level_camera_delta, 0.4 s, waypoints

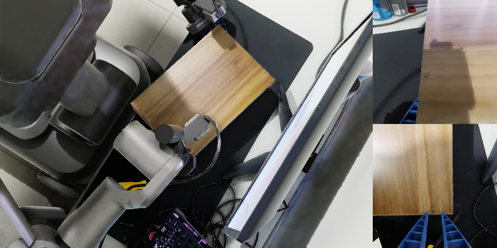R -18 1106 143, 18 97 17, 68 0 -73, 19. L 104 1193 453, 61 45 -65, -73 1 -68, 13. Camera 1209, 0 98 19, 100 0 0

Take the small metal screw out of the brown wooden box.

R499514501500500500499 L500500500500500500487
